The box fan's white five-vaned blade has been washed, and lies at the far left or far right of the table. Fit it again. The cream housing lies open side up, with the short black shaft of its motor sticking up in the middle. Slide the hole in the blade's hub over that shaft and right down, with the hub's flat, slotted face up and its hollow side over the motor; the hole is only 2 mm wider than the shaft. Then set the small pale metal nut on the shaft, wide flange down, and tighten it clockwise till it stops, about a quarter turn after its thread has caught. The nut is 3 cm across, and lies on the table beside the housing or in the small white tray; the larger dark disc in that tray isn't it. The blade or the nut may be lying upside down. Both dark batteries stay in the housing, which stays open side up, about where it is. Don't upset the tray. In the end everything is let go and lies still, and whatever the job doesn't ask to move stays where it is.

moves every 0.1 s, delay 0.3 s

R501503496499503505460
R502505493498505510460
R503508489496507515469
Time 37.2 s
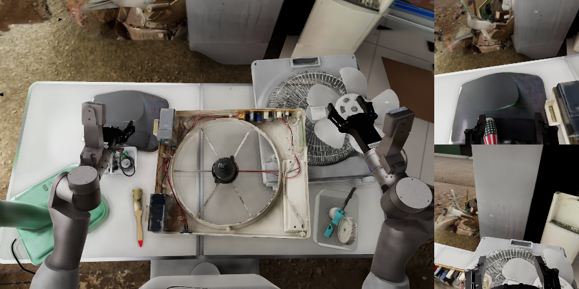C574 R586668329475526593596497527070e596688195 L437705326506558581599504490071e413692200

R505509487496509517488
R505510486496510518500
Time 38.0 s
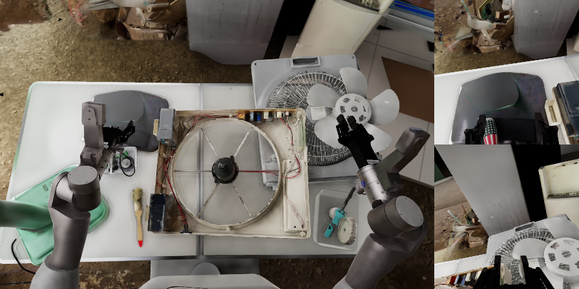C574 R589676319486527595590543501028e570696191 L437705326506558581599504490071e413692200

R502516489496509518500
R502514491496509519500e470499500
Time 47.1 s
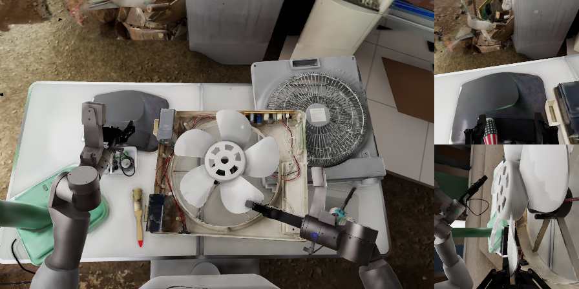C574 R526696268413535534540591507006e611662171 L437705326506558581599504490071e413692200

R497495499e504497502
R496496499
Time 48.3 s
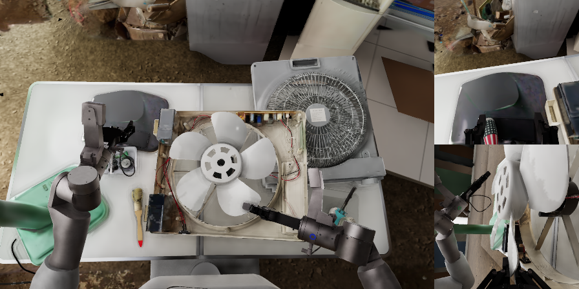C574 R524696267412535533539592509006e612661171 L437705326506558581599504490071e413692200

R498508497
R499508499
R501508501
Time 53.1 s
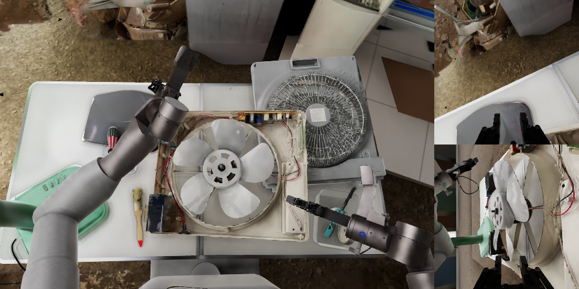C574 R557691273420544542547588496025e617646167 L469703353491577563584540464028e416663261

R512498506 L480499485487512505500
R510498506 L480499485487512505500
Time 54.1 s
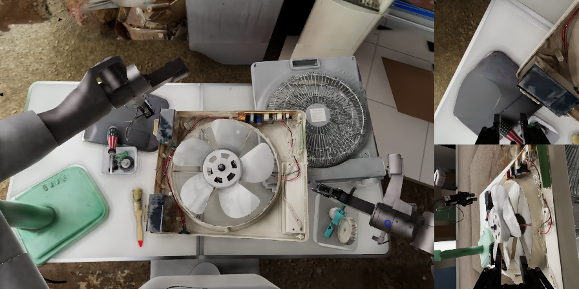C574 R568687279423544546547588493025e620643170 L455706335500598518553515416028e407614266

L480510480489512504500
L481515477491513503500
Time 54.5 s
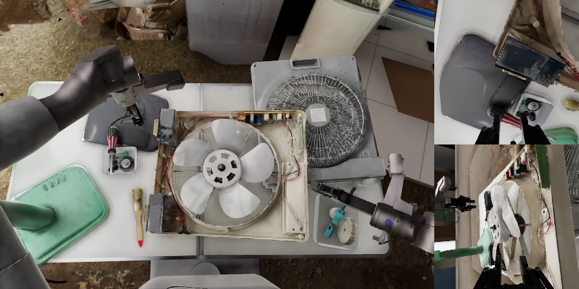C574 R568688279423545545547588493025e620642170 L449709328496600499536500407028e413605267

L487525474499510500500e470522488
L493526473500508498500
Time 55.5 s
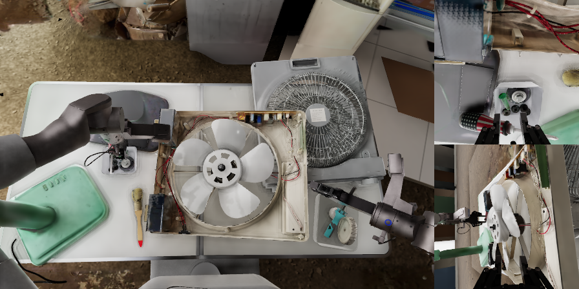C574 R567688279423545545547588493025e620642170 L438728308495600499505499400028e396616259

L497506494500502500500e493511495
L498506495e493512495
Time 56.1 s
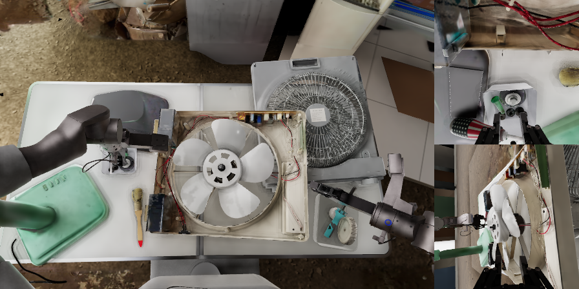C574 R567688279423545545547588493025e620642170 L437731305495600500501500400028e393619256

hold
hold
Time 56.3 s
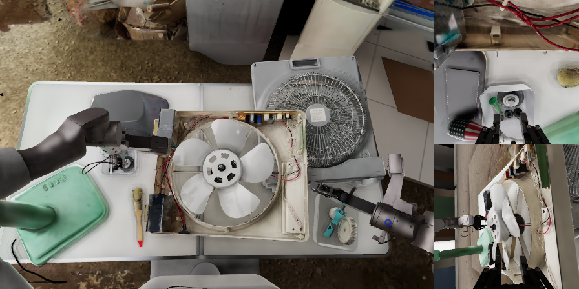C574 R567688279423545545547588493025e620642170 L437732305495600500501501400028e393620256

Le507488505
Le515476510
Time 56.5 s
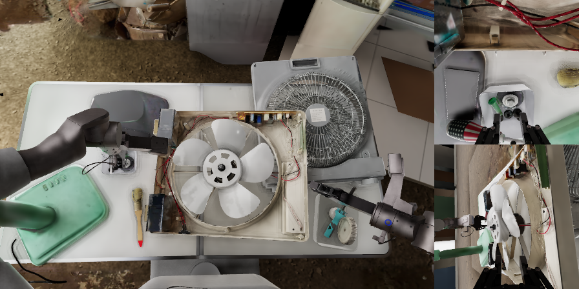C574 R567688279423545545547588493025e620642170 L437732304496600500501500400028e393619256

L497499502e515478509
L497499502
L499499502
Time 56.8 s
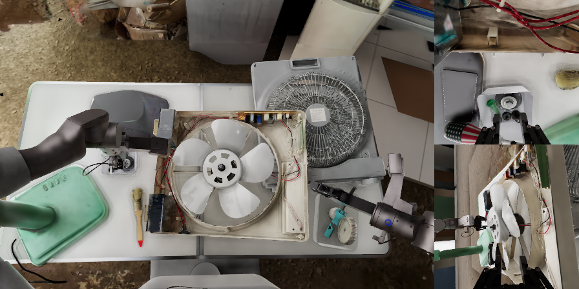C574 R567688279423545545547588493025e620642170 L437732304496600500501500400028e394617257

hold
hold
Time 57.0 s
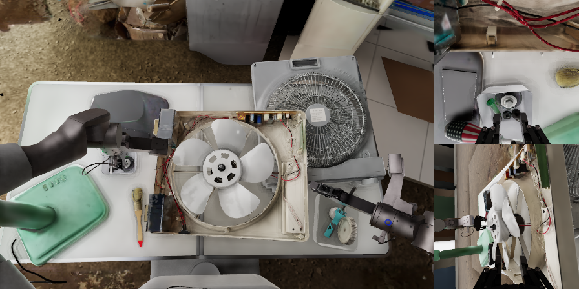C574 R567688279423545545547588493025e620642170 L437732304495600500500500400028e396615258

hold
L499503500
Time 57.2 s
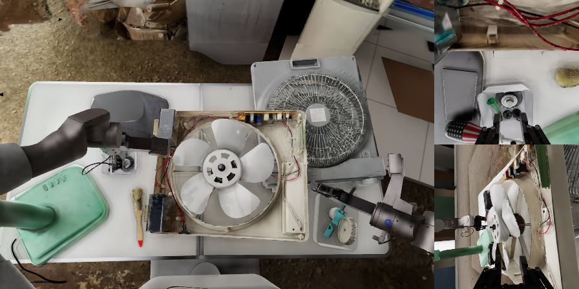C574 R567688279423545545547588493025e620642170 L437732304495600500501500400028e396614258

L499506500
L499505499
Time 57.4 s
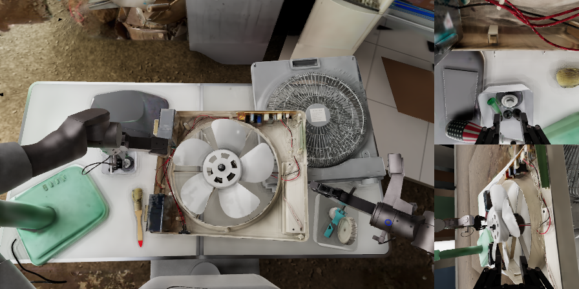C574 R567688279423545545547588493025e620642170 L437732304495600500501500400028e397613259

L499506499e492516496
L499507499e491520495
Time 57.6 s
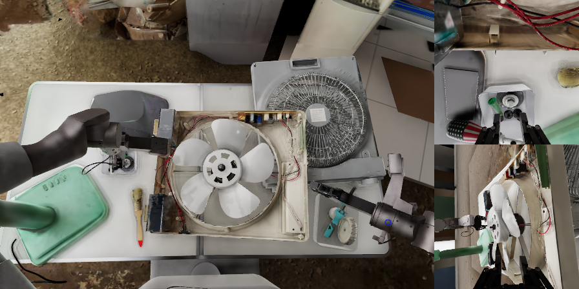C574 R567688279423545545547588493025e620642170 L436733305495600501501501400028e397613259

L502507498
L501507499
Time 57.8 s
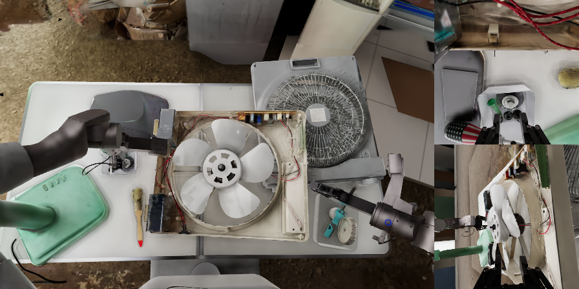C574 R567688279423545545547588493025e620642170 L436734305494600501500501400028e396616258

L499507500
L500507499e497513498
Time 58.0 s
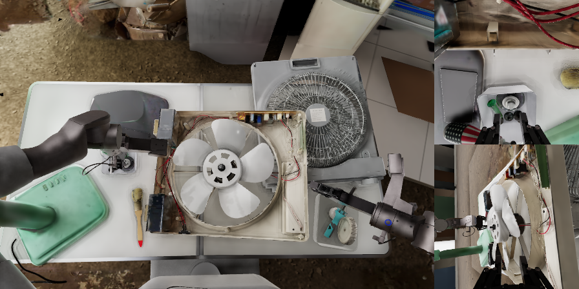C574 R567688279423545545547588493025e620642170 L436736304495600500501501400028e395619258

L500506500e496514498
L501507498499499500500
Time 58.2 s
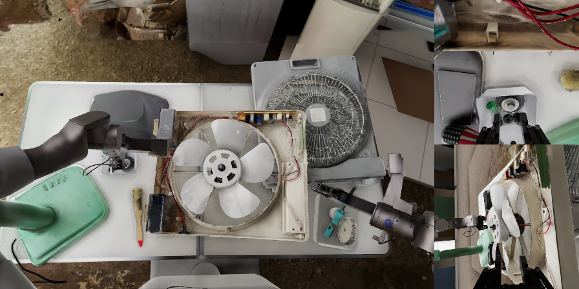C574 R567688279423545545547588493025e620642170 L436737304495600500501500400028e394620258

L500506499
L501506499
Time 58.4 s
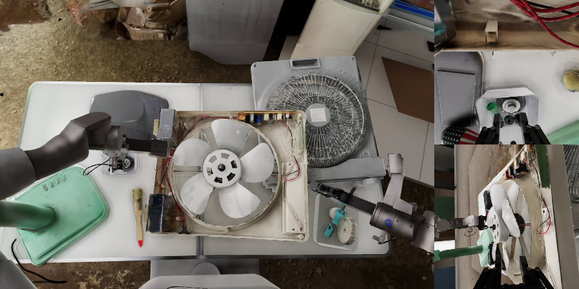C574 R567688279423545545547588493025e620642170 L435738305495600501500501400028e394622257

L501507500e498509499
L502506500e498510498
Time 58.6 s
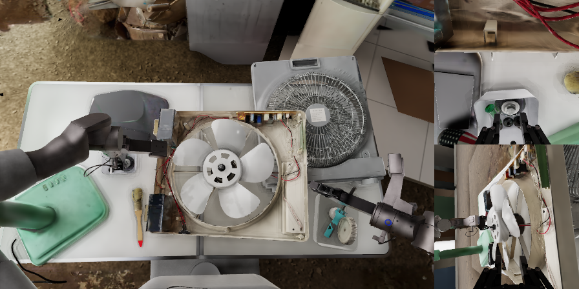C574 R567688279423545545547588493025e620642170 L435739304494600500501500400028e394623257

L501506499
L500507499
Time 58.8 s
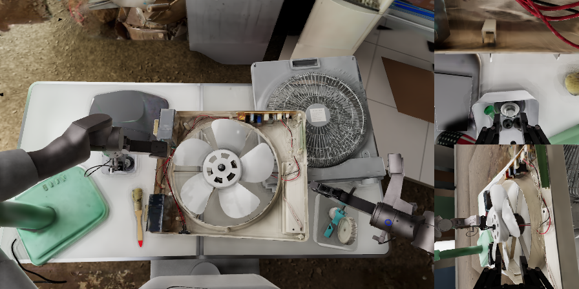C574 R567688279423545545547588493025e620642170 L435741305494600500500501400028e394625257

L500506500
L501503500
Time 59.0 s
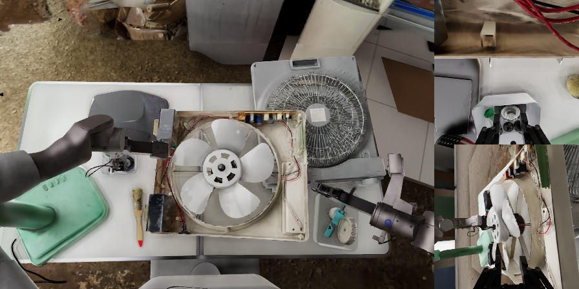C574 R567688279423545545547588493025e620642170 L435742304494600500501500400028e393627257

hold
hold
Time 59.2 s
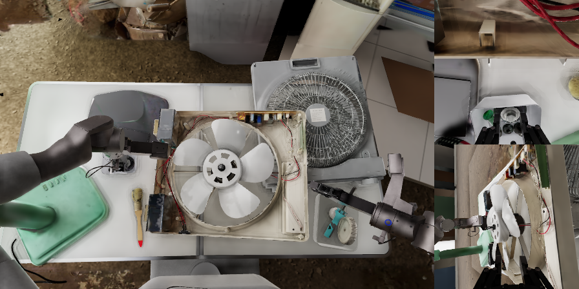C574 R567688279423545545547588493025e620642170 L435743304494600500501500400028e393627257

hold
hold
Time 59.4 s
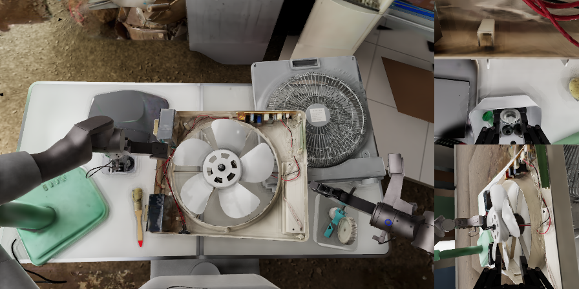C574 R567688279423545545547588493025e620642170 L435743304494600500501500400028e394627258

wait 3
L500500499500500500472
L500501499500500500472
L500501499500500500478
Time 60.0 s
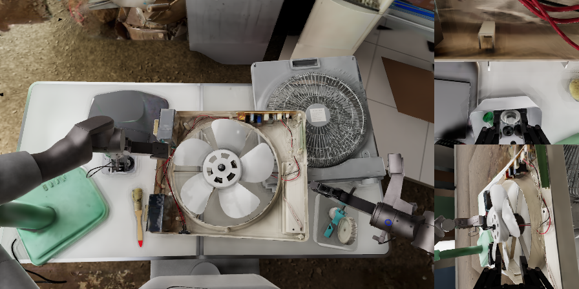C574 R567688279423545545547588493025e620642170 L435743304494600500501500400028e394627258

L499500499500499500478
L499500499500500500478
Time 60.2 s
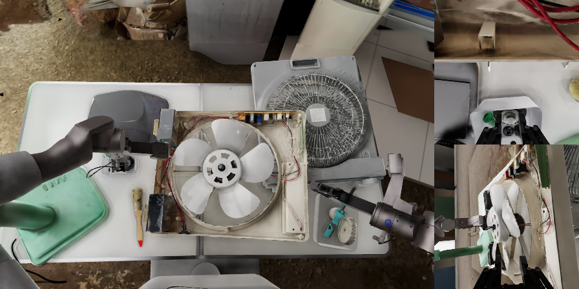C574 R567688279423545545547588493025e620642170 L435743304494600500501500400023e394627258

hold
hold
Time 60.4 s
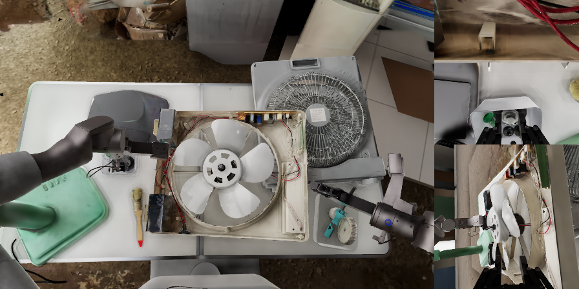C574 R567688279423545545547588493025e620642170 L435743304494600500501500400023e394627257

hold
hold
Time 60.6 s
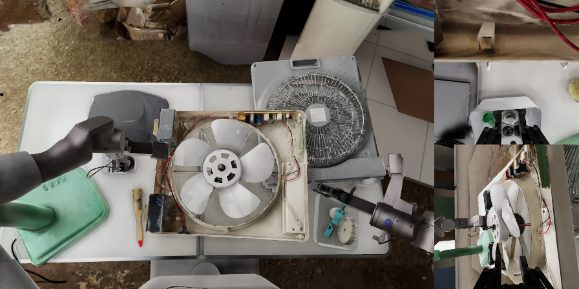C574 R567688279423545545547588493025e620642170 L435743304494600500501500400023e393627257

L501486500
L503472500
L507464503
L510463504501499500490
L514464505
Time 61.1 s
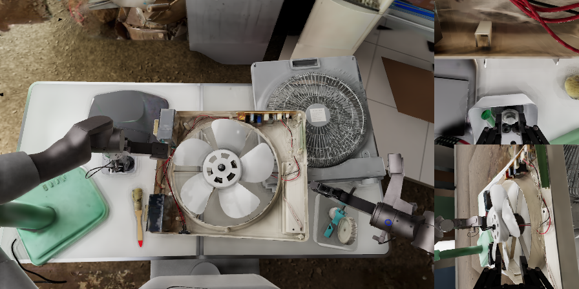C574 R567688279423545545547588493025e620642170 L436738303494600500501500400023e393624256

L517464505501499499490
L519466504501499498490
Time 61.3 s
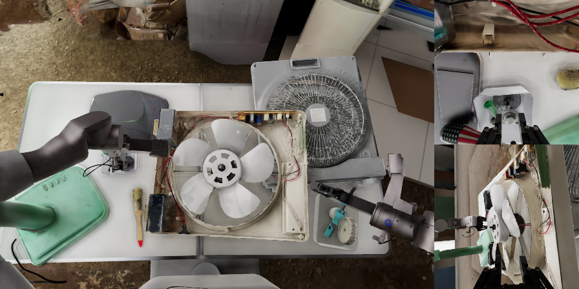C574 R567688279423545545547588493025e620642170 L438729304494600500502500400023e392620256

L521466504501498498490
L524469502501497497490
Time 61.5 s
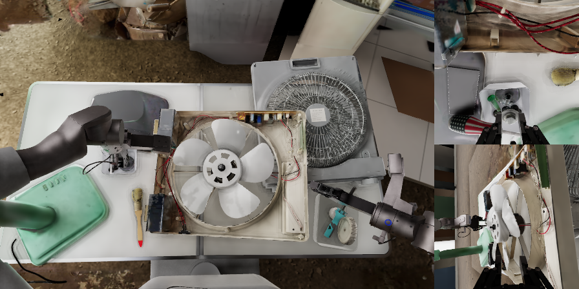C574 R567688279423545545547588493025e620642170 L440724304494600500503500400023e392618255

L528471502502497496490
L530475499502495495490
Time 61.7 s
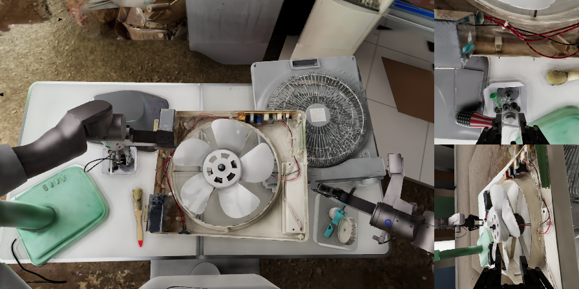C574 R567688279423545545547588493025e620642170 L445716304496600500506500400023e393615256

L533477499502494494490
L534480497502494493490
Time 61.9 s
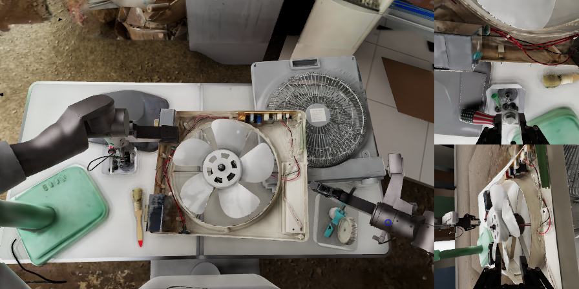C574 R567688279423545545547588493025e620642170 L449712304498600500508500400023e393614256

L535482496502494493490e504500504
L535484495501493493490e506501506
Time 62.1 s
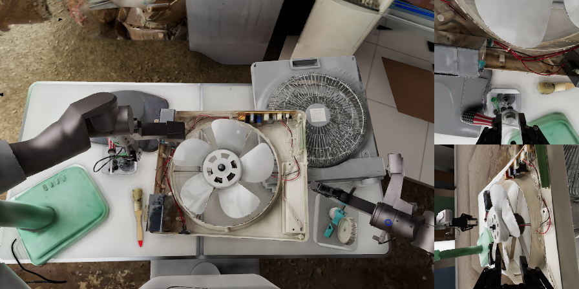C574 R567688279423545545547588493025e620642170 L455708304502600501513501401023e394614256

L534485497502493495490
L536487495501494496490
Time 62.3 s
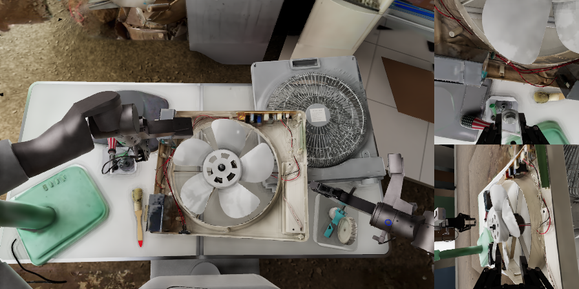C574 R567688279423545545547588493025e620642170 L462704303507600502519501402023e394614257

L538489493500494496490
L534489496501494499490
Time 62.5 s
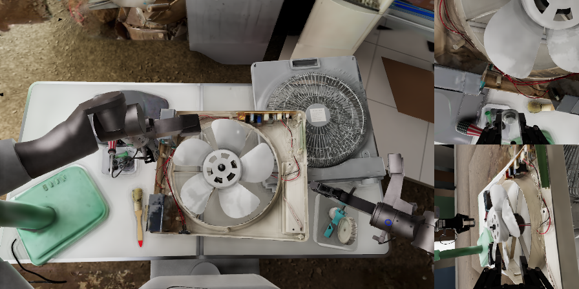C574 R567688279423545545547588493025e620642170 L468701302510599504525502403023e396615258

L533491496500494500490
L534493495499495501490
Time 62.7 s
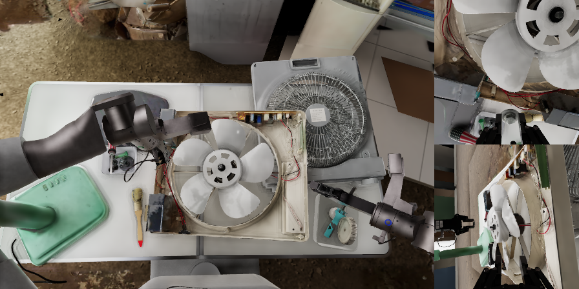C574 R567688279423545545547588493025e620642170 L476699300514599504530500405023e399613261

L535495495498495502490e538475514
L534496495498495502490e542468511
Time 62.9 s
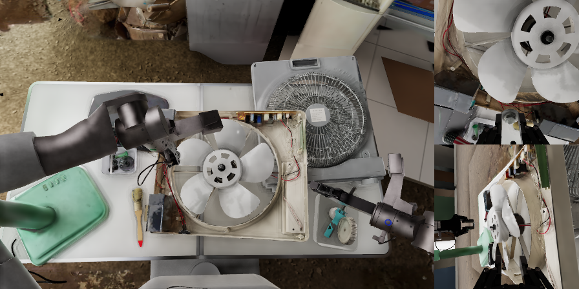C574 R567688279423545545547588493025e620642170 L485697298514599504536498407023e406609264

L529496498500495503490
L524497498500496502490
